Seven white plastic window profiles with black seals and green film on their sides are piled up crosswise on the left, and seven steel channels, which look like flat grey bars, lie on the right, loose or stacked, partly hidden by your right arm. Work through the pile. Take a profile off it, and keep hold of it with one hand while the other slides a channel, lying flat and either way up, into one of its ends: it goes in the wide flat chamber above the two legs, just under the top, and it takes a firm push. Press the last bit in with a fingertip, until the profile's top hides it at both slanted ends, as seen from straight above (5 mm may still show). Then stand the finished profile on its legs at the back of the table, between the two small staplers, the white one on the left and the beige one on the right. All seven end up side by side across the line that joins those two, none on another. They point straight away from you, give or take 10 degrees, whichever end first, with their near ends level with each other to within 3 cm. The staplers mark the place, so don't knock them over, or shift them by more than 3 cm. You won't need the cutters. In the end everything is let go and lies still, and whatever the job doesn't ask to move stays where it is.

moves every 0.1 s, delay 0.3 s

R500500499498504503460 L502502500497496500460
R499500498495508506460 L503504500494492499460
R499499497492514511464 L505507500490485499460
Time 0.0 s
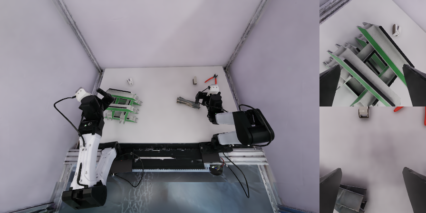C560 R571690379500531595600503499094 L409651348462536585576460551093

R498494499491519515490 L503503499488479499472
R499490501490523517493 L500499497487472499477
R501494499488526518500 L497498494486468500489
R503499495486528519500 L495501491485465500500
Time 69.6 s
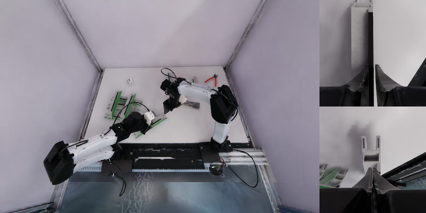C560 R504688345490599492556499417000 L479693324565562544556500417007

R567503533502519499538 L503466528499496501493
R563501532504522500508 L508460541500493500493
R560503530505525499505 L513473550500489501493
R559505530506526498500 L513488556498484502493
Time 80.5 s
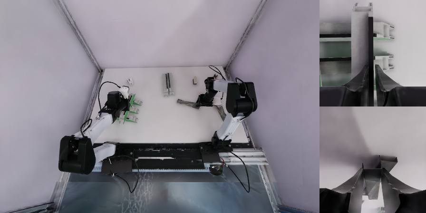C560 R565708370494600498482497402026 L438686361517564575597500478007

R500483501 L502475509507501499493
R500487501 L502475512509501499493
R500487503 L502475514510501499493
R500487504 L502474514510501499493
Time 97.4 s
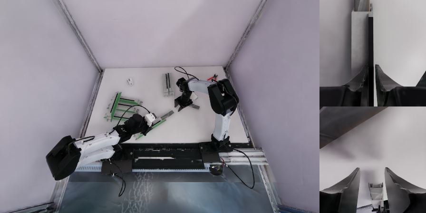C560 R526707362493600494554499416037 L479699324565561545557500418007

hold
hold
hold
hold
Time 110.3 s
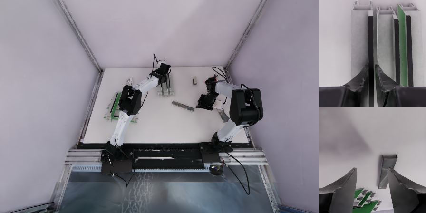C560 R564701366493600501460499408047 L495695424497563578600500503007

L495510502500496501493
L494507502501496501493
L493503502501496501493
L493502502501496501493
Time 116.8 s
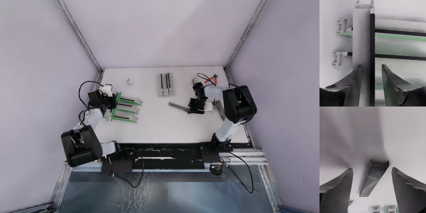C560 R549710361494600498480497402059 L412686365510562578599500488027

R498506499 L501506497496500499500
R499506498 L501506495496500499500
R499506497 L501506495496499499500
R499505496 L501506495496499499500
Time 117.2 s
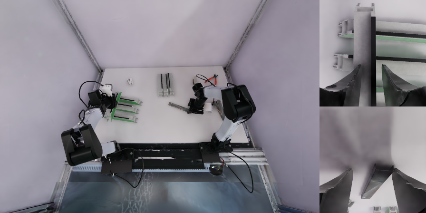C560 R548711362492600501480499402059 L412686366510561578599500487027

R500505496498499499460 L501506495496499499472
R500505496498499499460 L501506495496499499472
R501505496499500498460 L501506495496499499483
R503505497499500498474 L500506495496499500494
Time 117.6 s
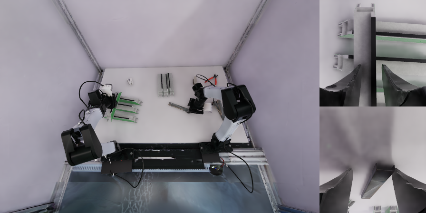C560 R547711362492600501481499402049 L412686366510561578599500487017

R503505497499500498475 L500506495496498500494
R503505496499500498475 L500505496497499500493
R503505496498500497490 L500505496497499500493
R503493496 L499495496497498500493
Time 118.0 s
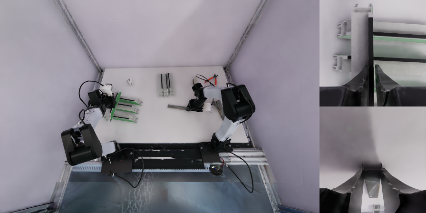C560 R547711362491600501481499402026 L413685367511561578599500486007

R503481496 L499485496
R503471498 L499478496
R503462499 L500472499
R502464503 L501474502504500500493
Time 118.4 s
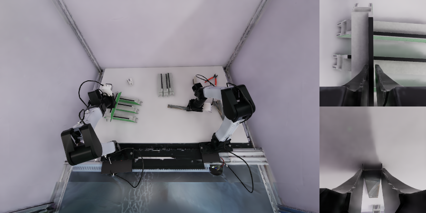C560 R547711362491600501481499402026 L412685366511563577599499486007

R501470506504501500490 L500475506506501500493
R500478506504501500490 L501475511510502500493
R500483506504501501490 L501475513510502501493
R499483507504501501490 L502475514511502501493
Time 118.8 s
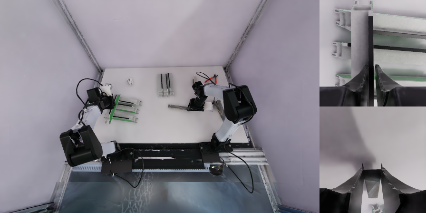C560 R547706360493600497482496402026 L412685362509570571599498489007

R499483508505501501490 L502475514511502501493
R499484508505501501490 L500476514511502501493
R499488507504501501490 L500476515511502501493
R500495504 L499478516511502501493
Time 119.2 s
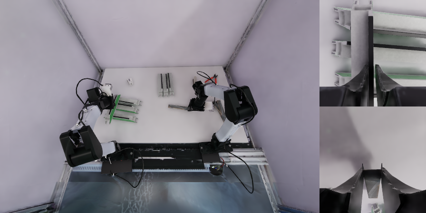C560 R548705360494600496482495402026 L412685361510571570599497489007

L499480515510501501493
R501502500 L498483514509501502493
R501502500 L497486512507500502493
R501502501 L497490509505500502493
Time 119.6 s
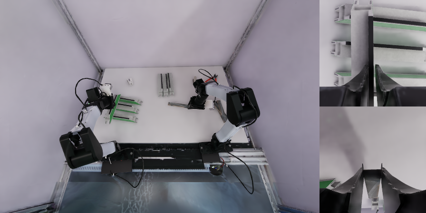C560 R547701362492600501482499402026 L413683361511570571599497488007

R501502501 L498495506503500501493
R501502501 L499499502
R500502500
L500502499
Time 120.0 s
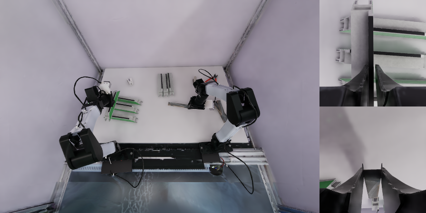C560 R547701362493600501481499402026 L412679365510565575599499488007

L500503498
L500503499
L500503498
L500503498
L500503498
L501503499
L501503499
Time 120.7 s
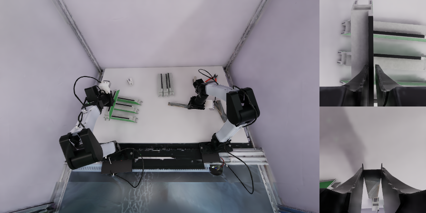C560 R547701362493600500481499402026 L412678365510564576599499488007

L515506487497507499493
L530509476495514498493
L548510463494521498493
L562513453494525498493
L568514447493527499493
L569515446493528500493
L568514448494527501493
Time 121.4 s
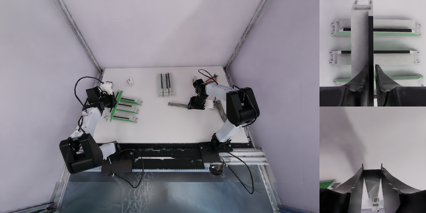C560 R547702362493600500481499402026 L419677361519564575597498478007

L566514450495527501493
L565513453497526502493
L562511457498524502493
L555512465499519502493
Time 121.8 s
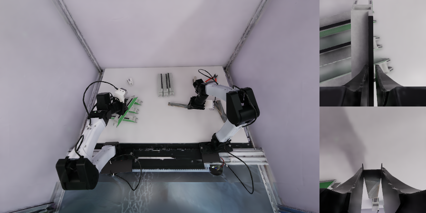C560 R547702362493600500481499402026 L442676348540563567586498450007

L548513472500514501493
R500499503501494500490 L535519484501506501493
R499498506501488500490 L528521493503501499493
R498496510503479501490 L521526500504496499493
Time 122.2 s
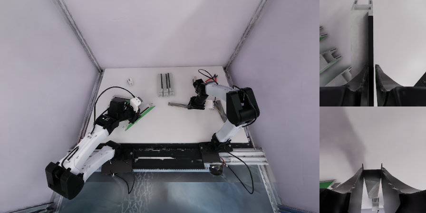C560 R547702362493600500481499402026 L467676333562561549563499422007

R498494514504472502490 L517530503504494498493
R499492514505468503490 L515535500503495499493
R499492514504465503490 L513538497502496500493
R497492511504464503490 L510532499502497500493
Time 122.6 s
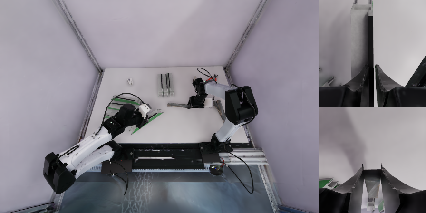C560 R546701364492600501494501400026 L476682328566560546558499418007

R496492510503462503490 L507526501502497500493
R495494506503465503490 L503518506503496499493
R494496504502467504490 L501515507504496499493
R488504495501475503490 L496521503501496501493
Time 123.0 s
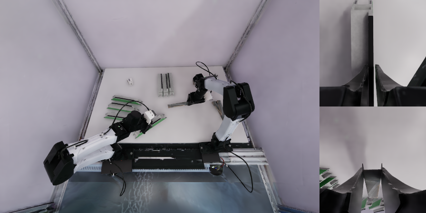C560 R546700370492600504520505402026 L480692324566561543556498417007

R481511488500481503490 L491527499499496504493
R476516483500488503490 L491522495498498505493
R472520479500491503490 L492514493498501505493
R479516483500494503490 L491513492497501505493
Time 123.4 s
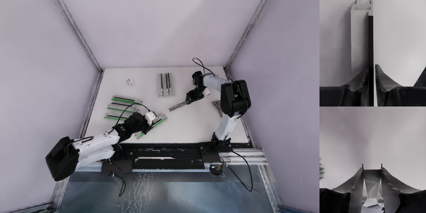C560 R545700372490599503545507411026 L481696325566560545557498418007

R487509492500497503490 L491513493498500505493
R493503499 L492512494498500505493
R495502499 L492511494498500504493
R496502498 L492511495498500504493
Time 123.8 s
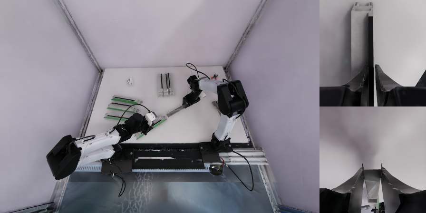C560 R539705366489599501552507415026 L480698325566561545557499418007

R496501498 L492511495498500504493
R497502497 L493511495499500504493
R498502496 L493510495499500504493
R499502497 L494509496499500504494
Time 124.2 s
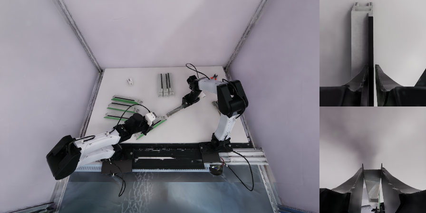C560 R539705367488599502552508415026 L480698324565561544557498418007

R499501498 L495508498499499503493
L495507498498499503493
L495507498498499503493
L496507498498500503493
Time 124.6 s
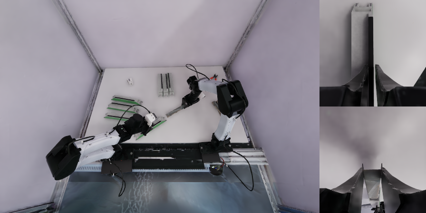C560 R538706366487599502552508415026 L480699324565562544556499417007

L496507498498500503493
L496507498498500503493
L496506498
L496505498
L497504498
L497504497
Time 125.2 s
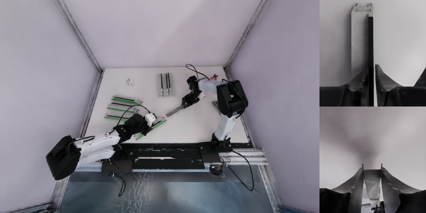C560 R538706366487599502552508415026 L480699324565562544556499417007

L497504497
L497503498
L497504498
L497504497
L498503497
L498503498
L498503498
L498503498
L499502498
L498502499
L498503499
L498502499
L499502498
L499501499
L498502499
L498502499
L498502499
L499501499
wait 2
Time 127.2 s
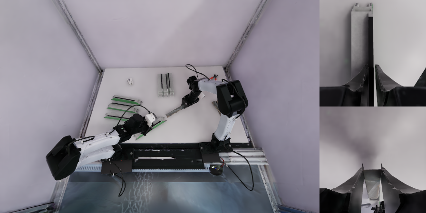C560 R538706366487599502553508415026 L480699324565562544556500417007

R495499498
R490499495499500501490 L500501500
R485499493
R484500492499499501490
R484500492
R485500492
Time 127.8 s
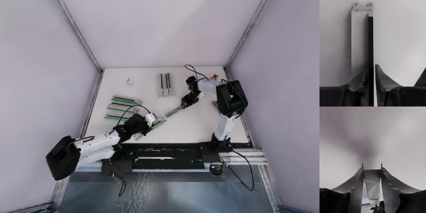C560 R536706366487599501553508416026 L479699324565562544556500417007

R489500494500501499490
R493501497
R498501499501502498490
R500501501501502498490
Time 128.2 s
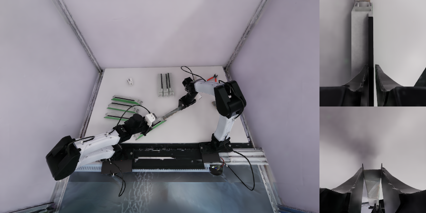C560 R531706363486599500555508417026 L479699324565562544556500417007

R502501501501500497490
R502502500502498497490
R503502501502498497490
R503501501502499497490
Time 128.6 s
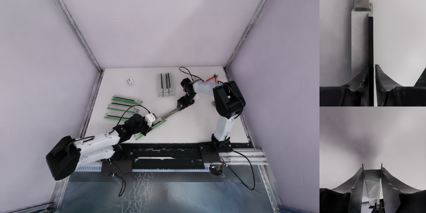C560 R529706362487599500555507417026 L479699324565562544556500417007

R503501502502499497490
R503501502501499497490
R503501502
R503501502
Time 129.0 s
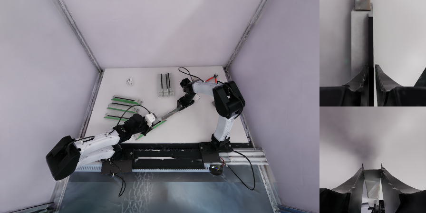C560 R529706362488599500556507417026 L479699324565562544556500417007

R503500502
R503500502
R502500502
R502500503
R502500503
R502500502
R502500502
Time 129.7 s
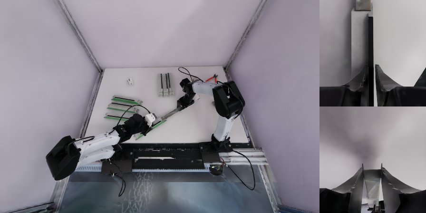C560 R529706362488599500556507418026 L479699324565562544556500417007

R502501501
R502500501
R500500500500501498490
R499499498499501496490
R497499497499501495490
R495499495498502495490
R495501493496503495490
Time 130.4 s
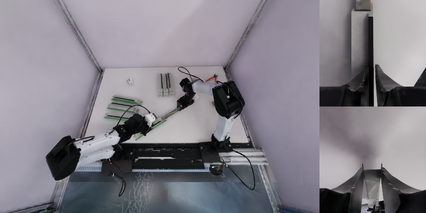C560 R529706362489599501557507418026 L479699324565562544556500417007

R493501492495503496490
R488500489495504497490
R484499486495504498490
R477499480496504500490
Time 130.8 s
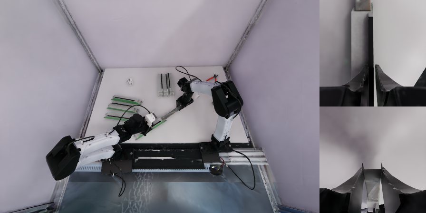C560 R529705362495600502558504419026 L479699324565562544556500417007

R471499477496504501490
R468499475496504502490
R467498474496504503490
R468498474495505503490
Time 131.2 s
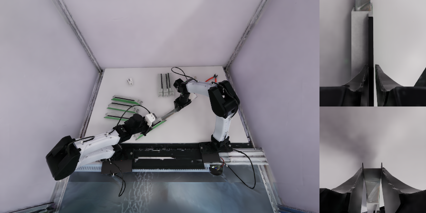C560 R525705360500600501559500419026 L479699324565562544556500417007

R469498475495505504490
R476498480495505504490
R478498483494504506490
R482497486493503507490
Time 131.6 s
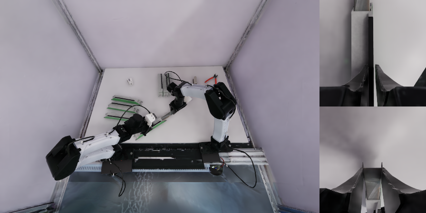C560 R517706354504600503558500419026 L479699324565562544556500417007

R484497488493503507490
R495499495493503508514
R506502503492503509513
R519504512492503510512
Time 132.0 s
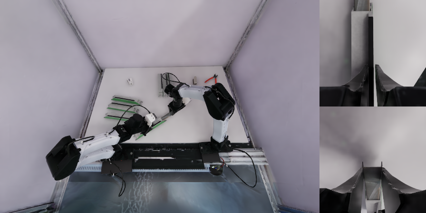C560 R515706353505600503558500418026 L479699324565562544556500417007

R534508521492502510500
R536509520492501508500
R530509515493498508500
R514506504494497508500
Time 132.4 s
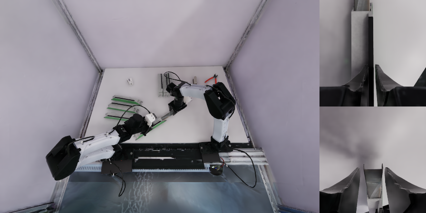C560 R520706357501600500555499416037 L479699324565562544556500417007

R503502497496496508500
R496500494496497507500
R496500493496498506500
R496500493496499506500
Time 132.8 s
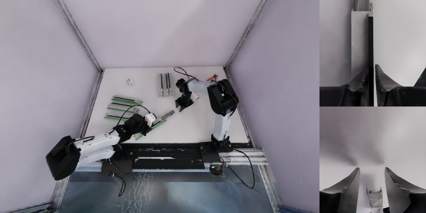C560 R529708362499600496554498416037 L479699324565562544556500417007

R497500494496500506500
R497500494497500505500
R498500495498501503500
hold
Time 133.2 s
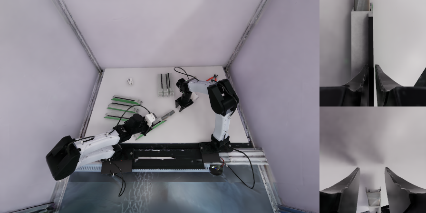C560 R528708361497600495556498417037 L479699324565562544556500417007

R500498501
R500498502
R501498502
R501498501
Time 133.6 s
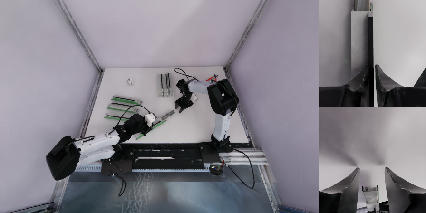C560 R527709360494600493556497418037 L479699324565562544556500417007

R501498501
R501498501
R500498501
R500498501
R500498501
R495498500501500500462
R490498498501500500462
R484498494501500500476
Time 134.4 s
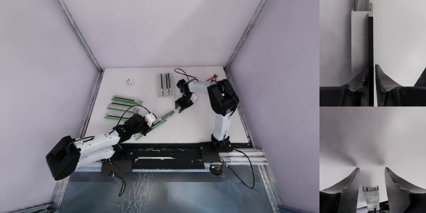C560 R527709360494600493556498417037 L479699324565562544556500417007

R479498491
R473495485499499503500
R470493482497499506500
R469490481495499509500
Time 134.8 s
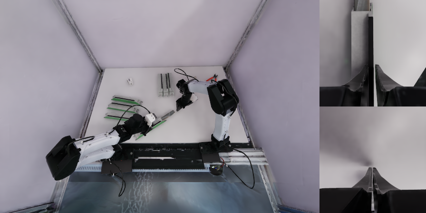C560 R526709359494600493555497417000 L479699324565562544556500417007

R467488480494499511500
R465489478495499509500
R459490475495498509500
R457491473496498508500
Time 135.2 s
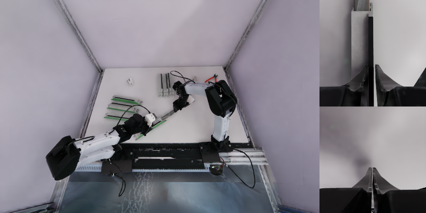C560 R521708356492599491556497417000 L479699324565562544556500417007

R457492475497498508500
R458492477498499507500
R459492478498500507500
R458492479498500507500
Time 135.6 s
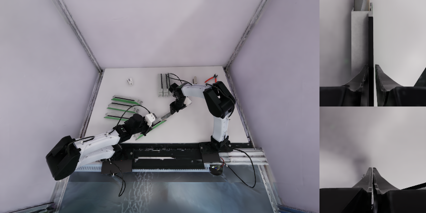C560 R514708351490599490557497418000 L479699324565562544556500417007

R458492479499500507500
R456492480499499507500
R456493480499499507500
R461492484498499507500
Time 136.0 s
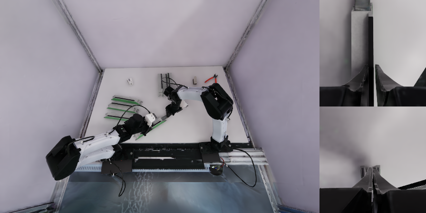C560 R506707345489599489557497418000 L479699324565562544556500417007

R468494487497499508500
R499500505500501499500
R526505520504502490500
R531503524504502491500
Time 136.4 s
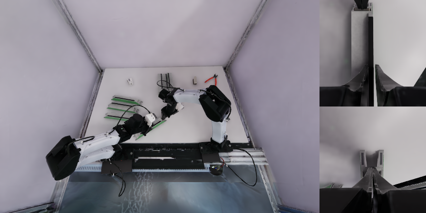C560 R499706341487599491557500418000 L479699324565562544556500417007

R532500524504501492500
R521498514502498495538
R510498504501496497538
R504497499501496498531
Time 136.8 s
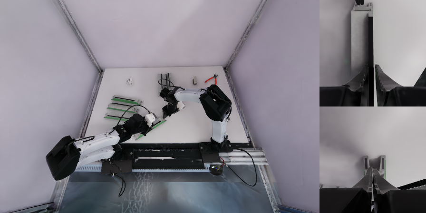C560 R504706347491599494553500415000 L479699324565562544556500417007

R502497499501497499500
R501497498501497499500
R501498498500497499500
R501498498
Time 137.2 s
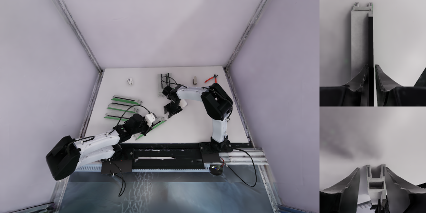C560 R507706348492600494554499416037 L479699324565562544556500417007

hold
hold
R498499502
R498499502
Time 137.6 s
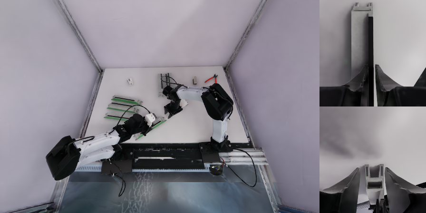C560 R507706348493600494555499417037 L479699324565562544556500417007

R497499502
R498500501
hold
hold
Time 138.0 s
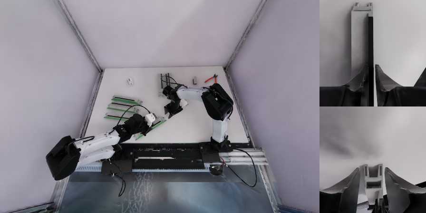C560 R508706347494600494556498417037 L479699324565562544556500417007

hold
hold
R497490498500500500462
R494479495499500501462
R491464492498500502476 L500495500
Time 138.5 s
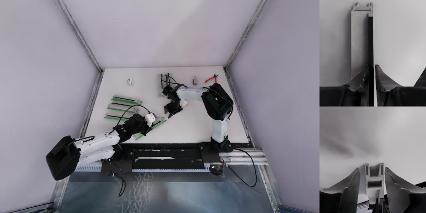C560 R507705348493600494556499417037 L479699324565562544556500417007

R490454487498500503500 L500489500
R491455484497501503500 L500483500
R493461483495501503500 L501479500
R497478485494501501500 L503481502
